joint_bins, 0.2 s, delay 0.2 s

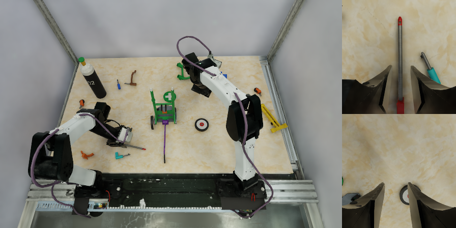R joints 28 116 106 -65 31 54, 415 -169 133, 41 -35 -84, -55 -83 8, 37. L joints -6 83 43 -55 42 101, 197 198 45, -12 -66 -74, -97 23 -4, 30. Camera -158 -46 946, 49 4 -87, 1 -100 -4

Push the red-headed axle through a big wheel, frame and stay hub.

128 128 128 128 128 128 106 127 130 125 134 128 127 88
